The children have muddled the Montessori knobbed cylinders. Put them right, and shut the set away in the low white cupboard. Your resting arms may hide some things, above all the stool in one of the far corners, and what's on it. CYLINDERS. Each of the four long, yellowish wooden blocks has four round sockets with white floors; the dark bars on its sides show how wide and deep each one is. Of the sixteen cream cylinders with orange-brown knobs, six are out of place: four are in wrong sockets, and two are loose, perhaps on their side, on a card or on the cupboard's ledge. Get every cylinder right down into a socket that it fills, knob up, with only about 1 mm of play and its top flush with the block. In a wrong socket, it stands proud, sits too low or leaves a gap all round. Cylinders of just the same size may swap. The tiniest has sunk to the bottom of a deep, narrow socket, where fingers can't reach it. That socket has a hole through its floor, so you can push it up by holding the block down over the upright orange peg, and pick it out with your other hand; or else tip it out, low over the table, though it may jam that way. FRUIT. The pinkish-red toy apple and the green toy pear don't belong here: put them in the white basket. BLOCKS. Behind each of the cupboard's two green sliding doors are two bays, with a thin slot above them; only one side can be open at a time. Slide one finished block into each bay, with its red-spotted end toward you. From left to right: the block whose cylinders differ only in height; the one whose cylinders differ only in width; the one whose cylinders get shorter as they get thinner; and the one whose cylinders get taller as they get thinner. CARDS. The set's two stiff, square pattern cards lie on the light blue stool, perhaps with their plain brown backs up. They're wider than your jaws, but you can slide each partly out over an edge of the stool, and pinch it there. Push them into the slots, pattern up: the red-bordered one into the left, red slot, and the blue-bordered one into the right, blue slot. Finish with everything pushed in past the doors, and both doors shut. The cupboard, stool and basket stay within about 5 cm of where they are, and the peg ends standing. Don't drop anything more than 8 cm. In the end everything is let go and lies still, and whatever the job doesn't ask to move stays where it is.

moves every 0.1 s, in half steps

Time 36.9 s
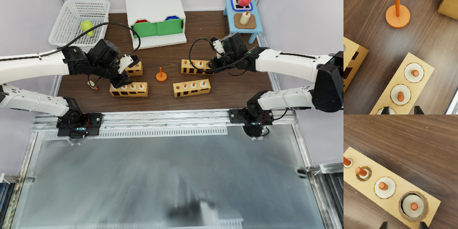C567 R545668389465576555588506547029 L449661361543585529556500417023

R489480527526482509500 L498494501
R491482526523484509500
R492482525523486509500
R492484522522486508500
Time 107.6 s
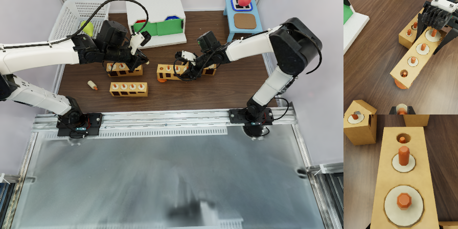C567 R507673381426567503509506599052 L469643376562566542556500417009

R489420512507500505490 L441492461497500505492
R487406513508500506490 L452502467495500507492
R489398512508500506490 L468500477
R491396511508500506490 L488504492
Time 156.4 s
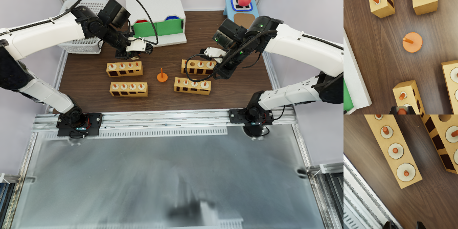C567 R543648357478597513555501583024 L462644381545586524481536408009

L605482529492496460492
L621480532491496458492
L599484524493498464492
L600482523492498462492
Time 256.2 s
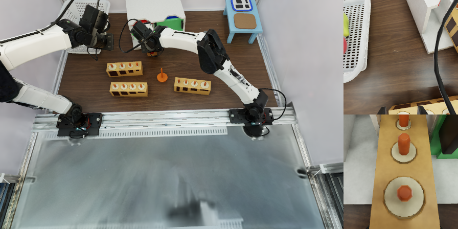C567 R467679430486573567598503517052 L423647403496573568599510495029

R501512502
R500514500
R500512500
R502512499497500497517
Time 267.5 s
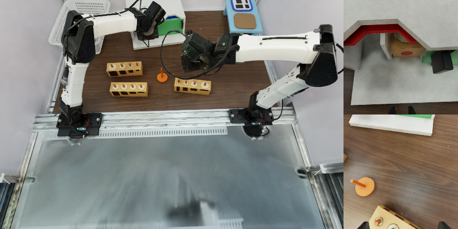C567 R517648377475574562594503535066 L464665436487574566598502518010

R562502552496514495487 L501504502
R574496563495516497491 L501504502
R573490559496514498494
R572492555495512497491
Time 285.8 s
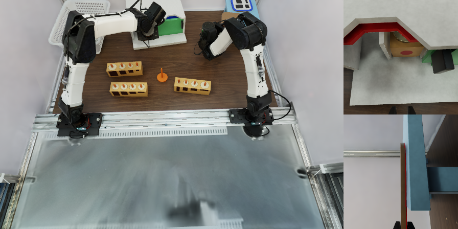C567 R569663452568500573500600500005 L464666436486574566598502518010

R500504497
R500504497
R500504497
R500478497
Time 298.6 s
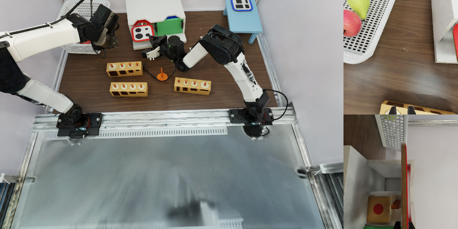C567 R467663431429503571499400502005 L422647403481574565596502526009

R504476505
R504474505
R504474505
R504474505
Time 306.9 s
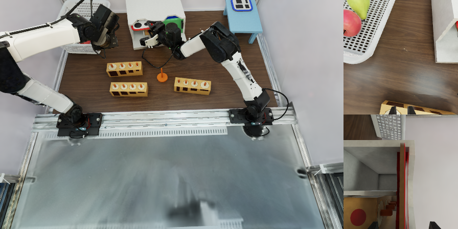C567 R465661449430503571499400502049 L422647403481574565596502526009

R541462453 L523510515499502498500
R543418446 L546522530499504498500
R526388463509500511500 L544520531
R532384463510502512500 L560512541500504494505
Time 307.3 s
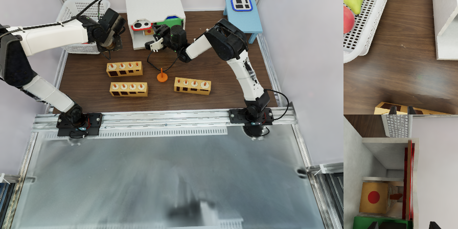C567 R471662442430509571494400506050 L425653405479576562597506525009

R536402456509502511500 L570500549505504491505
R547426445504502505500 L582500557505504488500
R558434438505502506500 L585512554502506490505
R565436438508502506500 L581514550502506490505
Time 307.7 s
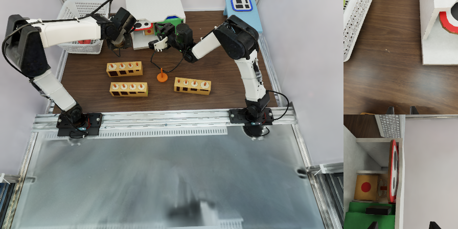C567 R479654435430508571495400506050 L435657413480576562597507523016

R574442436509504508500 L582512551501504489500
R558450451509504508500 L567502540501504489500
R559450456511504509500 L567504540501504489500
R564450454511504509500 L571508537499504490500
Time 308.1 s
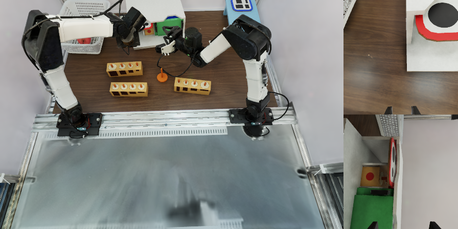C567 R486653428430508571495400506050 L442660418481576562597507522017

R577456443509506508500 L581514544498504488500
R564452454509504508500 L568512534498504488500
R562448456511504509500 L558512529497504490500
R566452455511506509500 L552510527497502490500
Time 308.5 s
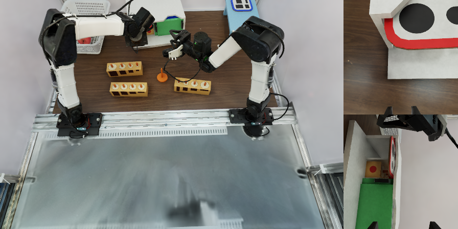C567 R496651419430507571496400505050 L451665425483577562598506520017

R580464443508506506500 L562508537497502490500
R566466458508506506500 L552510527495502491500
R567462459509506508500 L537512519494504492500
R572464461508508506500 L521510516495504494500
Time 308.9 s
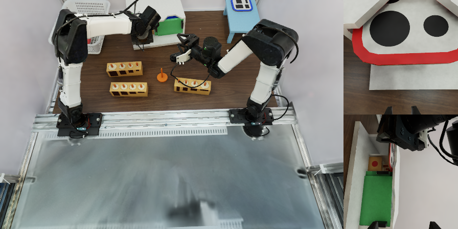C567 R503649412430506571496400505050 L457667430484577562598504520017

R585472449507508505500 L518508521495504494500
R570470462507508505500 L518504521496504493500
R567468462508508506500 L515504524496504493500
R564476464507508505500 L506504526498504494500
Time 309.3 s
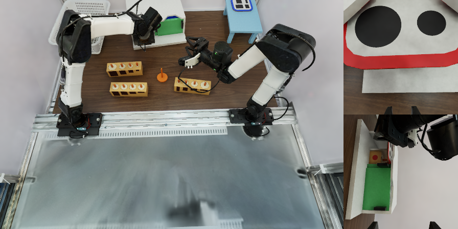C567 R514647404431505572497400504050 L458670431484578561598505520017

R567486462503508503500 L506500532499504493500
R561484467505508503500 L507500530499504493500
R550486476505506503500 L509498526499504493500
R543496480501506502500 L512492521499504493500
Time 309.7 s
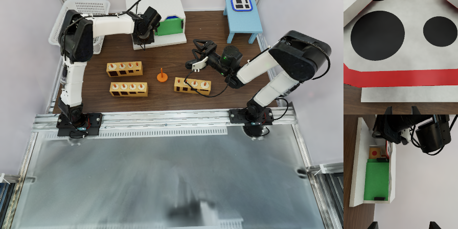C567 R521645399432503573498400503050 L457672434483578561598505520017

R538496483501506502500 L513490515499504493500
R533494483 L513488513499504493500
R531498484 L512488511499504493500
R531506487 L511490509499504493500
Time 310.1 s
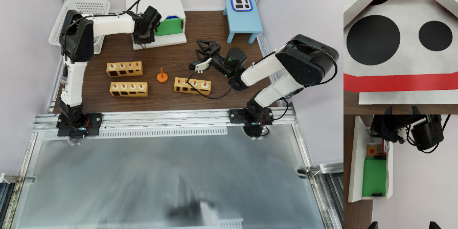C567 R524643397432501574500400501050 L458672435484578561598505520017

R529508488497506497500 L508490509499504493500
R528510487497504497500 L504496505
R522512489497504497500 L504498502
R519514492497504497500 L504496502
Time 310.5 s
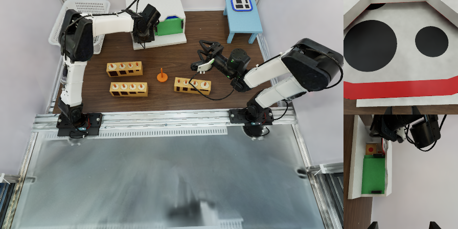C567 R527643395433500574501400501050 L459671436487579560598502518017

R516516497496504495500 L504496502
R514514498496504495500 L503496500
R514512498497504497500 L501496502
R514510498 L500496500
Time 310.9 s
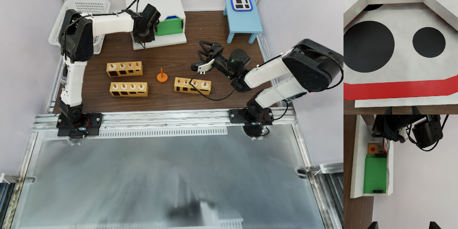C567 R527643395433501574500400502050 L459671436488579561598502518017

R512510498
R508506501
R506500500
R503496500
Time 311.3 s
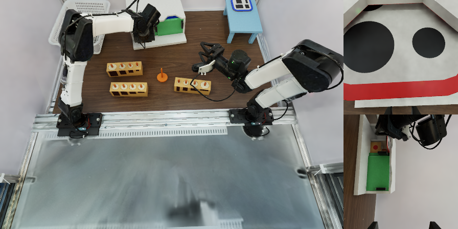C567 R528645395434503575499400503050 L459671436488579561598502518017

hold
hold
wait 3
L496496511
L494496524
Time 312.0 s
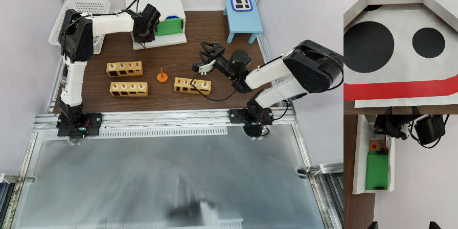C567 R529644395435502576499400502050 L459671436488578561598501518017

L493496535
L488500542
L485516541495500504500
L483528535491500505500
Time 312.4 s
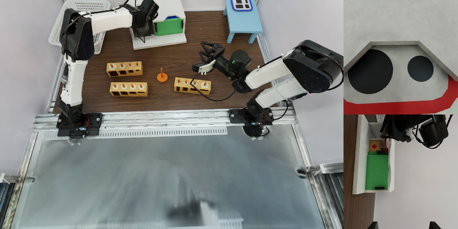C567 R529644395435502576499400502050 L459667443489576564598499519017

L486530533490502506500
L486526533491502505500
L486520533491502505500
L486518530491502505500
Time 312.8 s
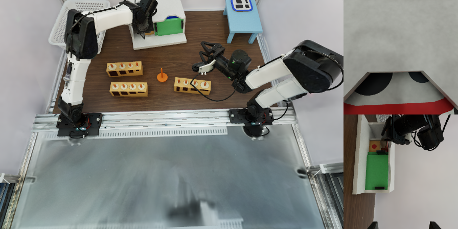C567 R529644395435502576499400502050 L457667449488576564598499519017

L488518526491502505500
L488518520491502505500
L489520515491502505500
L489522512490502503500
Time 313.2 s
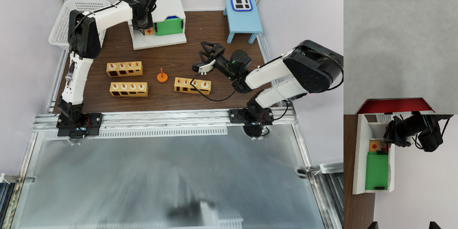C567 R529644395435502576499400502050 L457666453488576564598499519017

L489522512490502503500
L489520512490502503500
L489520512491502505500
L490524506491502505500
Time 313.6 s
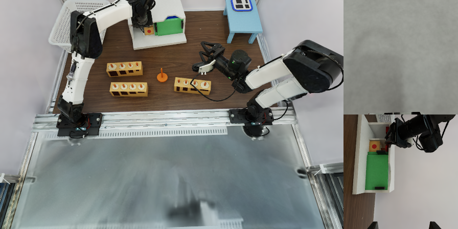C567 R529644395435502576499400502050 L456665456488576563598499519017

L492526499491502505500
L493528498491502502500
L493528498491500502500
L493528498491500502500
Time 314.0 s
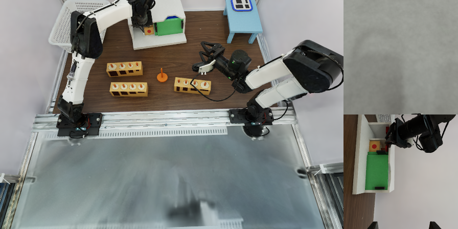C567 R529644395435502576499400502050 L456665456488577563598500518017

L493526498493500504500
L493524498494500502500
L494518500
L497506500
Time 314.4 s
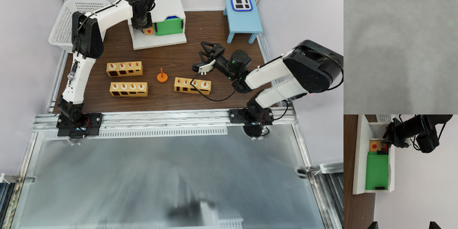C567 R529644395435502576499400502050 L455668456487578561598501519017

hold
L500502497
L502502496
L500502497
L500502497
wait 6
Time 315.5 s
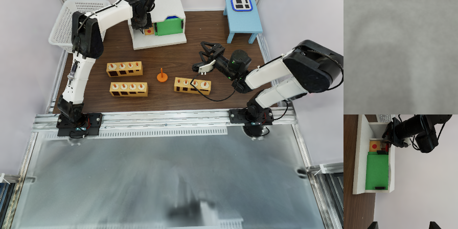C567 R529644395435502576499400502050 L455668456487579560598502518017

L503496500
L503496500
L503496500
L501496502
L501496502
L506484479
L510472455
L512466430
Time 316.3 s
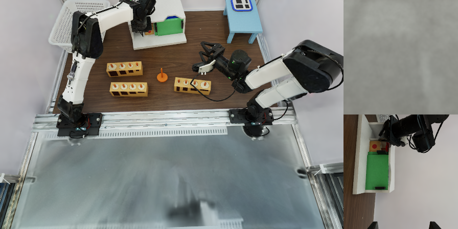C567 R529644395435502576499400502050 L454672452486581557598505517017

L522440417506500495500
L519430442512496493500
L515432453515494493500
L509446461515492493500
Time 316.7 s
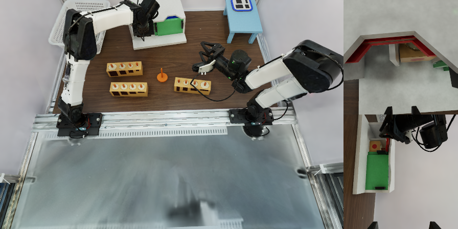C567 R529644395435502576499400502050 L459667440489581557599504514017

L500464456510490497500
L498464460510490497500
L504458476512492495500
L503456482512492495500
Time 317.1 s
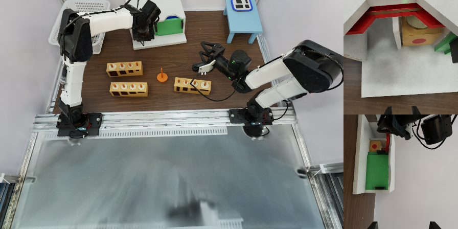C567 R529644395435502576499400502050 L459667433488581557599504515017

L498458486512492495500
L497462484510492497500
L499464483509494498500
L500462484510494497500
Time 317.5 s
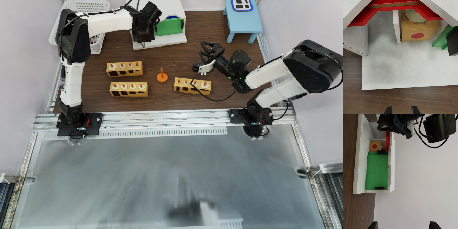C567 R529644395435502576499400502050 L460667430488581557599503516017

L498462486510494499500
L494464484510494499500
L497464490509494498500
L493466495509494498500
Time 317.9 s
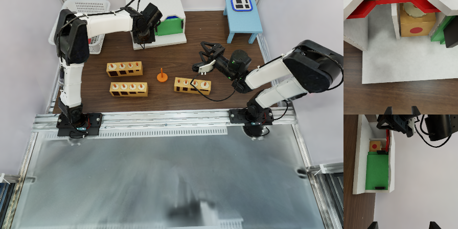C567 R529644395435502576499400502050 L461666428488581558599504515017

L493466501509492498500
L493468501509494498500
L493468501509494498500
L493468501509494498500
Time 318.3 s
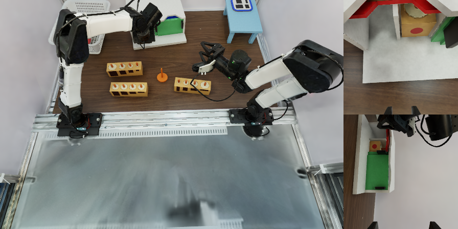C567 R529644395435502576499400502050 L460666428488581558599503516017

L494470502509494498500
L496478501506496500500
L497492500
hold
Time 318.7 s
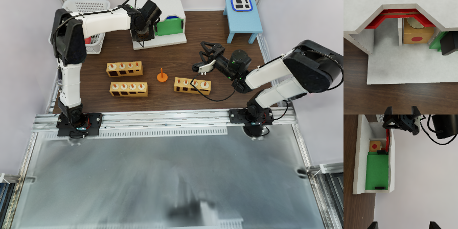C567 R529644395435502576499400502050 L460661428487578561598501519017

L500504500
L500504500
L501504502
L501504502
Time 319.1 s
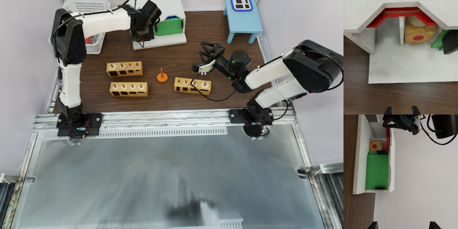C567 R529644395435502576499400502050 L459661428487578561598502519017

L503502503
L504502502
L503502503
L503502503
L503502503
L503504503
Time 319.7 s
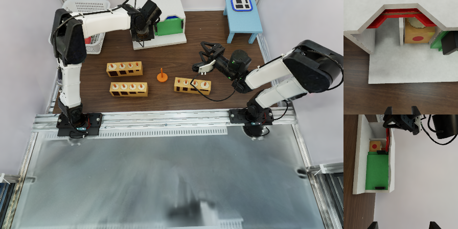C567 R529644395435502576499400502050 L460661428487578561598502519017

L501506502
L503508500
L500510500
L500510500
